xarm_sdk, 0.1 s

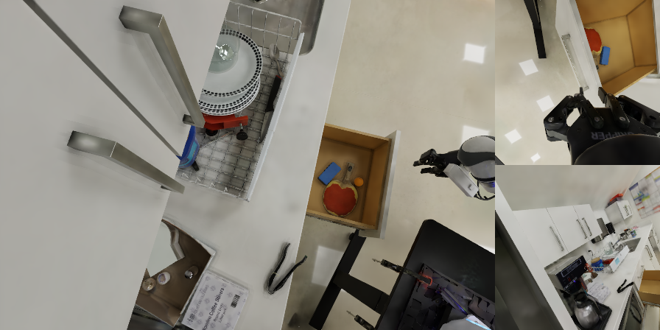R 217 -503 -133, 35 17 -92, 94 -11 33, 41. Camera 688 9 938, 10 -18 -98, -87 -50 0
arm.set_servo_cartesian([217.2, -503.3, -132.9, 160.3, -11.6, 87.3])
arm.set_gripper_position(399)

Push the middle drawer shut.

arm.set_servo_cartesian([204.1, -489.9, -185.3, 153.7, -12.7, 97.7])
arm.set_gripper_position(405)
